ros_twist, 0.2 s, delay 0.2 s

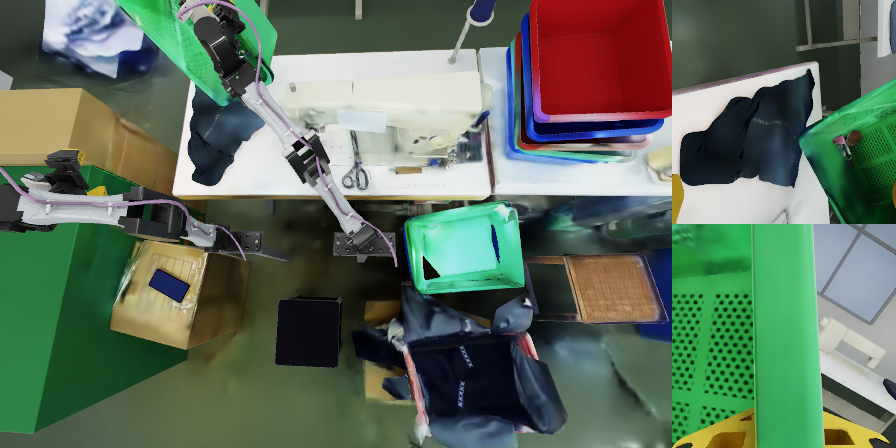R 569 151 391, 98 15 9, 9 -86 51, 11. L 132 481 326, 80 14 -58, 59 -12 80, 93. Camera -116 -205 952, 19 8 -98, 3 -100 -7

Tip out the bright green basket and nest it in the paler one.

right_twist: {linear: {x: -0.006, y: 0.028, z: 0.010}, angular: {x: -0.08, y: -0.19, z: 0.09}}
right_gripper: {position: 0.000}
left_twist: {linear: {x: 0.000, y: 0.000, z: 0.000}, angular: {x: 0.00, y: 0.00, z: 0.00}}
left_gripper: {position: 0.093}
